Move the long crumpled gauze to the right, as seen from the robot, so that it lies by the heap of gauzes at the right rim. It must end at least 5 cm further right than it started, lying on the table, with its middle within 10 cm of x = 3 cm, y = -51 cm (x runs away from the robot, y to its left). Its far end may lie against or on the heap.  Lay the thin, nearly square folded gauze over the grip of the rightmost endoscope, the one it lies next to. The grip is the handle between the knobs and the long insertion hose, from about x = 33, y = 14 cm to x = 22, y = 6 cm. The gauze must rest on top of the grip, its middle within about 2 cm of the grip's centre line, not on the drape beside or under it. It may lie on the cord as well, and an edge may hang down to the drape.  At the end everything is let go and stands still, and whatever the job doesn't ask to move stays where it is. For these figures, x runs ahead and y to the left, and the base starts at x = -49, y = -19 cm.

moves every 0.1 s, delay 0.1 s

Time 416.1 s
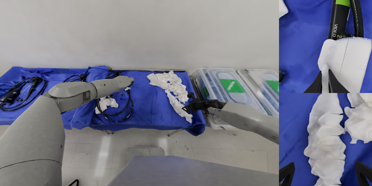C558 R596672321474587541584499554089e671579221 L456689385461582541574501568009e419591289 E500558

L501490507
L501492506
L501495503
L500496502
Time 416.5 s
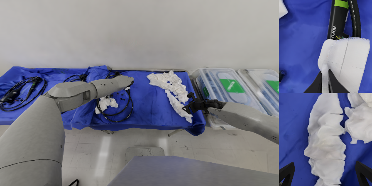C558 R596672321474587541584499554089e671579221 L456689385461582541573500568009e419591289 E500558

L500496502
L500496502
L500497501
hold
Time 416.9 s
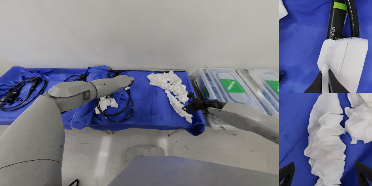C558 R596672321474587541584499554089e671579221 L456688386461582542573500568009e419590289 E500558

hold
hold
L497503500499499500491
L494507499
L492508499500498501491
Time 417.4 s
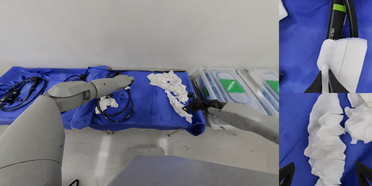C558 R596672321474587541584499554089e671579221 L455687387461582542572499569009e419591289 E500558

L495509496
L496509495e500509495
L497507497e500510494
L494510495
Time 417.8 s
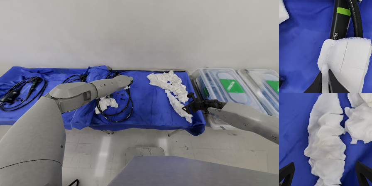C558 R596672321474587541584499554089e671579221 L454689388460581542572499570009e419592288 E500558

L492510495498499500491
L492508496
L494505497
L498503497
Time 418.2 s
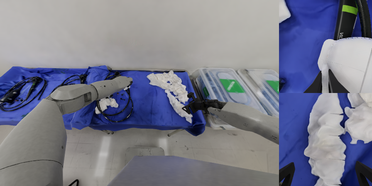C558 R596672321474587541584499554089e671579221 L452691387459581541571500570009e419594287 E500558

L499502497
L499502497
L498502497
L498502498
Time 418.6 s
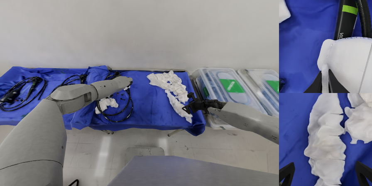C558 R596672321474587541584499554089e671579221 L452691387459581541571500570009e419594287 E500558

L498502498
L500501498
hold
hold
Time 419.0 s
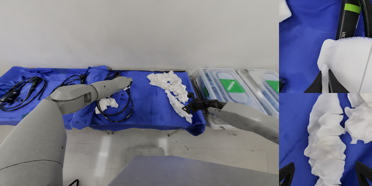C558 R596672321474587541584499554089e671579221 L451692386459582541571500570009e419595287 E500558

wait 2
L500499500500499501517
L500499500500499500517
L501499500500500500515
L503500502
L503499502
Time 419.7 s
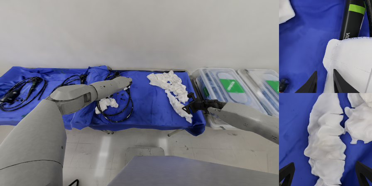C558 R596672321474587541584499554089e671579221 L450692386458582540570501571024e419595287 E500558

L503499501
L503499500
L502489499501501500505
L502478497501500500505
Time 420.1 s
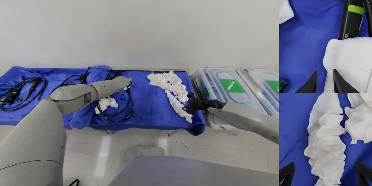C558 R596672321474587541584499554089e671579221 L450692386458581540570501571025e418594287 E500558

L503470495500506500512
R500497500 L500462495500510500510
R499498500 L496462493501514500517
L492465491501514501512e463491480
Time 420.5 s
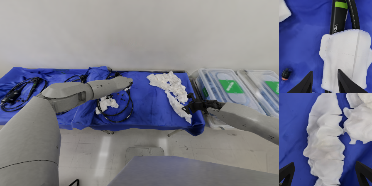C558 R596674322474587542584499554089e671580222 L456684383467582546580498560042e411589285 E500558

L492470487500515502517e464499475
L494478481499514501512
L494483477498515502517
L495477482500515501512e470497476
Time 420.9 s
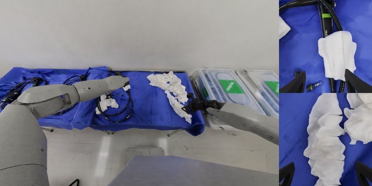C557 R596670327474587542585499553089e670577227 L456672385476582553590499543060e400583286 E500558

L494477495501509501507e481501482
L491487500
L492504495
L495503496
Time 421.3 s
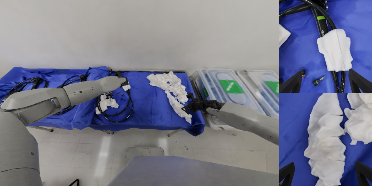C557 R595671327474587542585499553089e670577227 L456665383483581556595498532069e394582281 E500558

L495500499
L496498500
L497498500
L498498500
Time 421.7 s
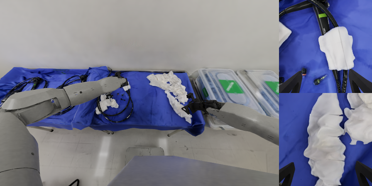C557 R595671327474587542585499553089e670577227 L455666383482581556595499532069e394582281 E500558

L499498500
hold
hold
hold
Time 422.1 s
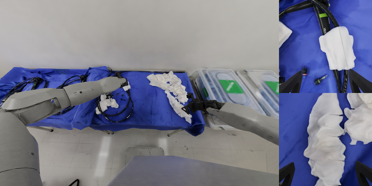C557 R595671327474587542585499553089e670577227 L455666383482581556595499532069e394582281 E500558

hold
hold
hold
hold
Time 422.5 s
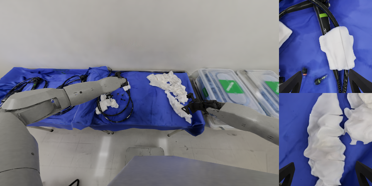C557 R595671327474587542585499553089e670577227 L455666383482581556595499532069e394582281 E500558

hold
hold
hold
hold
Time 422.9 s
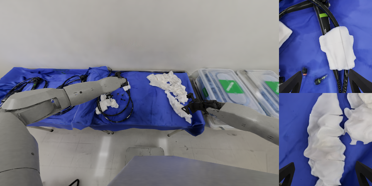C557 R595671327474587542585499553089e670577227 L455666383482581556595499532069e394582281 E500558

done
